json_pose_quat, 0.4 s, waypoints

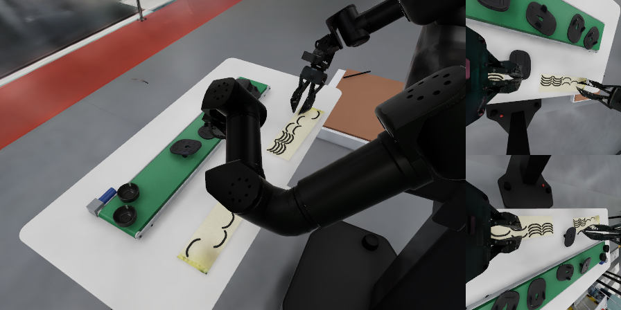R 339 -290 77, 13 53 -84, 98 -21 2, 19. L 393 -11 101, -20 -47 -86, -98 3 20, 4. Camera 113 645 799, 33 -62 -72, -88 -47 0
{"right": {"position": [0.339, -0.290, 0.077], "rotation": [0.172, -0.743, -0.605, -0.229], "gripper": 0.019}, "left": {"position": [0.393, -0.011, 0.101], "rotation": [0.245, 0.689, -0.675, 0.098], "gripper": 0.004}}

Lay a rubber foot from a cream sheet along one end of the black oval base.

{"right": {"position": [0.334, -0.313, 0.066], "rotation": [0.166, -0.733, -0.627, -0.204]}, "left": {"position": [0.388, -0.017, 0.082], "rotation": [0.260, 0.689, -0.672, 0.081], "gripper": 0.000}}
